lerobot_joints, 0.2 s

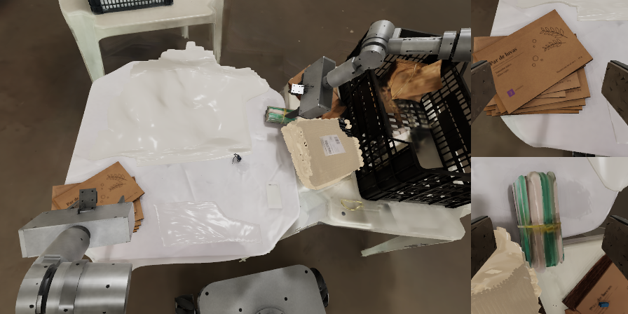R joints 9 77 -23 -58 114 39 -18, 638 -99 106, 32 17 -93, 91 -32 25, 78. L joints 94 111 -86 -136 7 95 -11, 368 448 147, 56 2 -83, -1 -100 -3, 78. Camera 176 295 725, 41 -24 -88, -19 -96 18
{"right_j1.pos": 8.8, "right_j2.pos": 77.3, "right_j3.pos": -22.6, "right_j4.pos": -57.8, "right_j5.pos": 114.3, "right_j6.pos": 39.0, "right_j7.pos": -18.0, "right_grip.pos": 100, "left_j1.pos": 93.7, "left_j2.pos": 111.1, "left_j3.pos": -86.2, "left_j4.pos": -136.0, "left_j5.pos": 7.3, "left_j6.pos": 94.8, "left_j7.pos": -11.3, "left_grip.pos": 100}

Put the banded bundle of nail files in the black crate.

{"right_j1.pos": 7.6, "right_j2.pos": 78.8, "right_j3.pos": -22.4, "right_j4.pos": -55.7, "right_j5.pos": 114.4, "right_j6.pos": 39.0, "right_j7.pos": -18.7, "right_grip.pos": 100, "left_j1.pos": 94.0, "left_j2.pos": 111.4, "left_j3.pos": -85.6, "left_j4.pos": -136.2, "left_j5.pos": 7.8, "left_j6.pos": 94.7, "left_j7.pos": -11.4, "left_grip.pos": 100}
